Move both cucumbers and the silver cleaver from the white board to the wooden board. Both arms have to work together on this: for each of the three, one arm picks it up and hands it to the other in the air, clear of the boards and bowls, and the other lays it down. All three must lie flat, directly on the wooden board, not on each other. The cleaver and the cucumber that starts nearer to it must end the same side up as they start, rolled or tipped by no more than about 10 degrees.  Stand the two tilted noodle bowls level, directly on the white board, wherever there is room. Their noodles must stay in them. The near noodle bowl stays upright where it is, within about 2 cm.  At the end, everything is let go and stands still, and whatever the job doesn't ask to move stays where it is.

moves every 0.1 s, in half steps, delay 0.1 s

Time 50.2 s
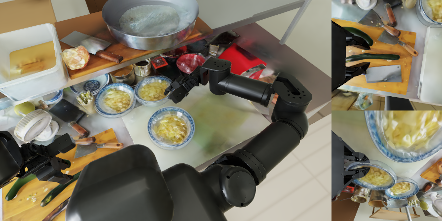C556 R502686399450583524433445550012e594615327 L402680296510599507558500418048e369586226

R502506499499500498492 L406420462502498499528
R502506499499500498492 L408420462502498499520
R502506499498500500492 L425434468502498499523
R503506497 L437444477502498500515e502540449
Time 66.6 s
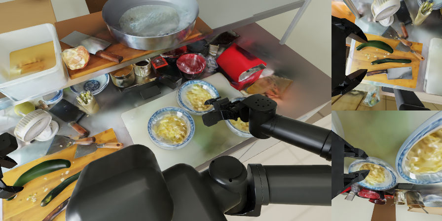C556 R553687380472577558465436568033e613603278 L378659287510599508559501419089e369597200

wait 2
R508480481
R516460467
R519438463
R517430463
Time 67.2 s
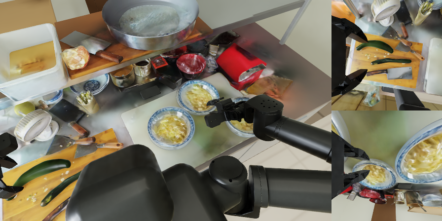C556 R555682375472578557465437569034e612600272 L378659287510599508559501419089e369597200

R515414471502500499534
R512402476502500499534
R508408485504500501540e490514444
R506424491504500501530e495520458
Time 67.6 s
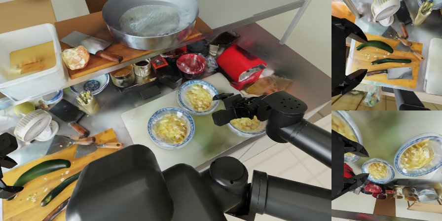C556 R558666369473578556465437570063e610597258 L378659287510599508559501419089e369597200

R500456498504500501520
R501482502504500499510
hold
hold
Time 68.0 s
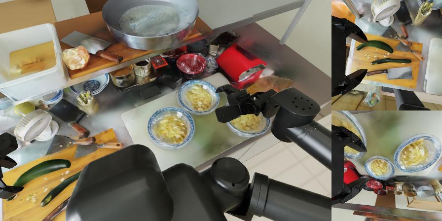C556 R559659368472577557465436569088e609599254 L378659287510599508559501419089e369597200

hold
hold
hold
hold
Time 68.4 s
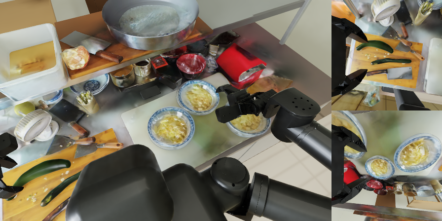C556 R559659368473577558465436568088e609599254 L378659287510599508559501419089e369597200

hold
hold
hold
hold
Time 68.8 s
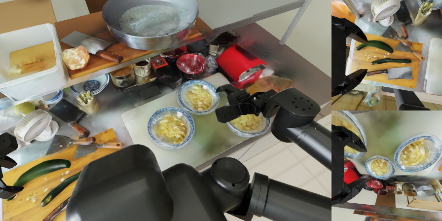C556 R559658368473577558465436568088e609599254 L378659287510599508559501419089e369597200

hold
hold
hold
hold
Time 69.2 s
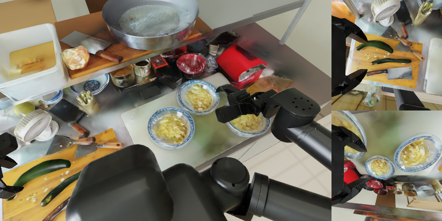C556 R559658368473577558465436568088e609599254 L378659287510599508559501419089e369597200

done
